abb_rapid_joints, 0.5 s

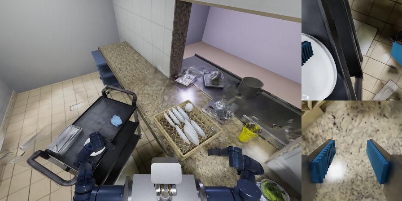R joints 152 -51 51 135 76 -125 -99, 305 -427 155, 28 0 -96, -8 -100 -2, 37. L joints -127 -60 122 -135 -48 127 -20, 395 425 157, 27 -2 -96, -62 -77 -16, 92. Camera -94 40 1181, 70 3 -71, 1 -100 -3
T_ROB_R: MoveAbsJ [151.6,-50.5,50.6,134.9,76.0,-124.9,-99.5], vmax, fine, tool0;
T_ROB_R: g_MoveTo 37.3;
T_ROB_L: MoveAbsJ [-126.9,-60.3,122.0,-135.1,-48.3,127.1,-19.7], vmax, fine, tool0;
T_ROB_L: g_MoveTo 91.6;

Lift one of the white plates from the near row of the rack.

T_ROB_R: MoveAbsJ [152.3,-49.0,49.9,134.6,76.5,-123.2,-38.0], vmax, fine, tool0;
T_ROB_R: g_MoveTo 34.6;
T_ROB_L: MoveAbsJ [-126.9,-60.3,122.0,-135.1,-48.2,127.1,-19.7], vmax, fine, tool0;
